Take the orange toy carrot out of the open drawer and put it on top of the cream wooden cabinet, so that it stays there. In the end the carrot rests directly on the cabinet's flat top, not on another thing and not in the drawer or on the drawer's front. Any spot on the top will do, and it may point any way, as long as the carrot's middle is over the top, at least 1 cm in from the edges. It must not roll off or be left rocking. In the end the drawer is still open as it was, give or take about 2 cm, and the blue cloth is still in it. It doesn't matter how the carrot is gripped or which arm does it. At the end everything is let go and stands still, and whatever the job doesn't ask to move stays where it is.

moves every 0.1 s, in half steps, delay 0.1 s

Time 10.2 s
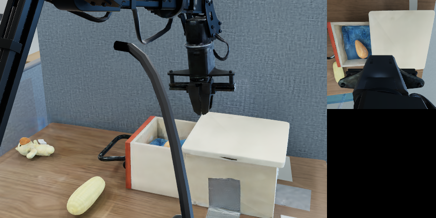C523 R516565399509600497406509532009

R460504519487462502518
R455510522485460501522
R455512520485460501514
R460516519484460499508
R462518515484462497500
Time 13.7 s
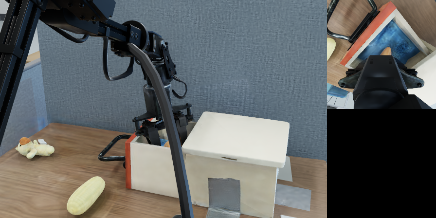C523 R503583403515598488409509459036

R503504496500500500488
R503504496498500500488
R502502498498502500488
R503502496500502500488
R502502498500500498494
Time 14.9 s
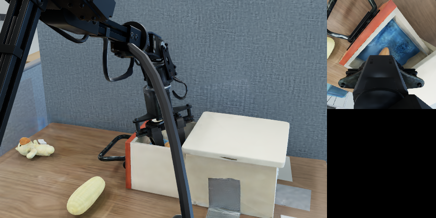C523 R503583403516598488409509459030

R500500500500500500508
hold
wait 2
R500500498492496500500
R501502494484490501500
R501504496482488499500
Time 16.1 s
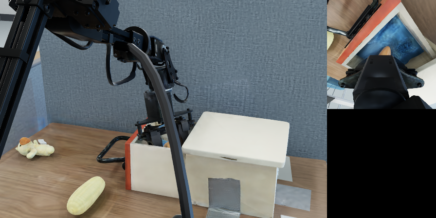C523 R503585401516596478412504454039

R499496504
hold
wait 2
R498500500498500500494
R500500500498500500494
R500500500500500500488
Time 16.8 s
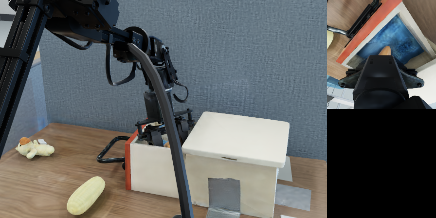C523 R503585401516596477412504453036

R500500502502500500488
R500500502500500500488
R500500502500500500488
R500498502502500500494
R502500500502502500494
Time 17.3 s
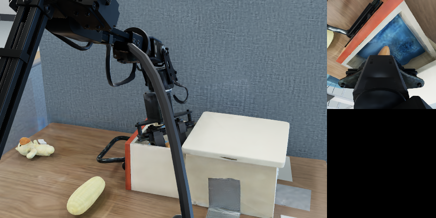C523 R503585401516596476412503453029

R500498500500500500494
R500498500500500500504
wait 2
R497480506
R492462511
R497436518
R502418519
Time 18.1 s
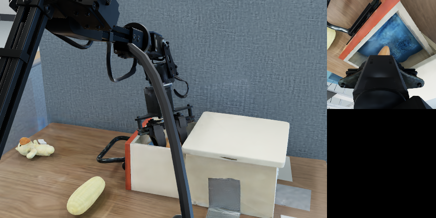C523 R504581401516595474412502453029

R526432511
R549452497
R551470491
R562484484
R567496478
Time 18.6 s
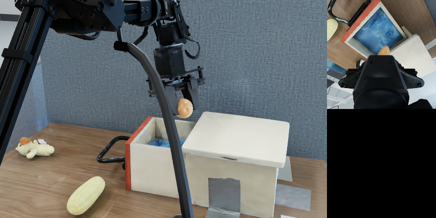C523 R509567404517596478414504450029

R563500478
R544502482
R535506486
R531508488
R531510488
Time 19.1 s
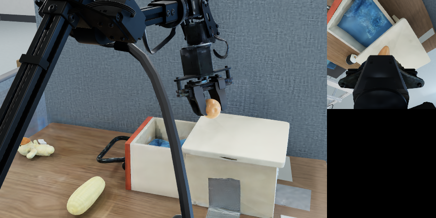C523 R519566401517596478413504450029

R529508489
R525506488
R516506491
R514506492
R513512494
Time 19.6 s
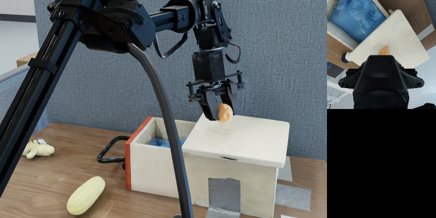C523 R523568400517596477413504451029

R513514494
R514512492
R511508494
R507506495
R505506497
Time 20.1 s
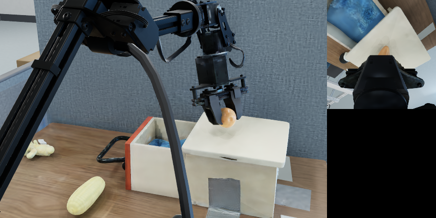C523 R525569399516596477413503451029

R505504495
R507504495
R505504495
R505504497
hold
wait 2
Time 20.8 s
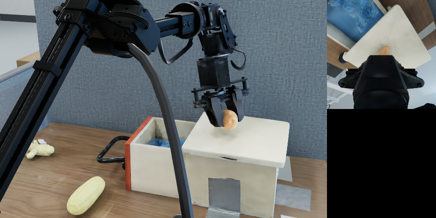C523 R525570399516596476413503451029

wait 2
R500506498
R500510500
R500514500
R500514498
R499514496
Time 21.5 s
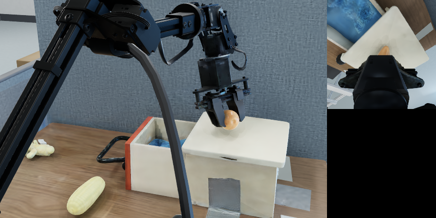C523 R526571400518596478413505451029

R496508497
R498504498
R498504500
R498504500
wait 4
R498502500500500500518
R500502498500502500518
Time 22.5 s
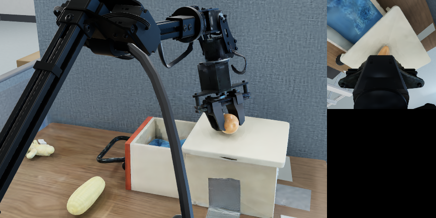C523 R526572399517596478413504451031

R500500498500502500512
R500496500
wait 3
R497486504
R495478507
R491454515
R490436520
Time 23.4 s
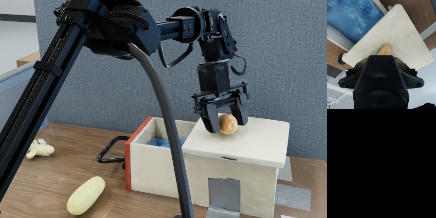C523 R525570399516596476412503452046

R488438522
R488450520
R491476513
R494498509
R495504507
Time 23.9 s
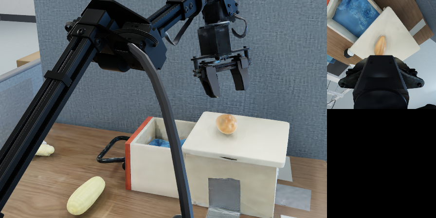C523 R525558401516596477411504455046

R493500507
R495502507
R493500505
R493498505
R495498503
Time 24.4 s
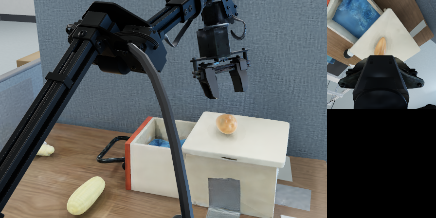C523 R525559401516596477412504454046

hold
hold
hold
hold
hold
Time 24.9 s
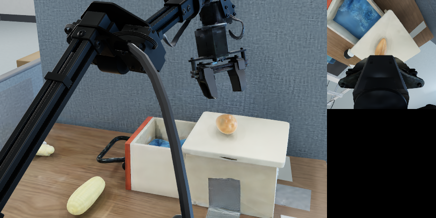C523 R524559402517596477412504453046

hold
hold
hold
hold
hold
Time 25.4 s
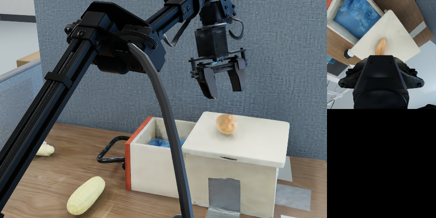C523 R524559402517596477412504453046

hold
hold
hold
hold
hold
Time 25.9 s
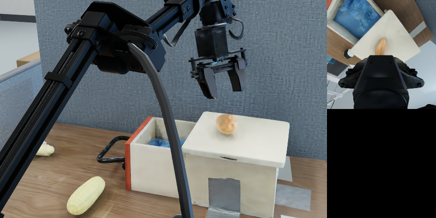C523 R524559402517596477412504453046

done
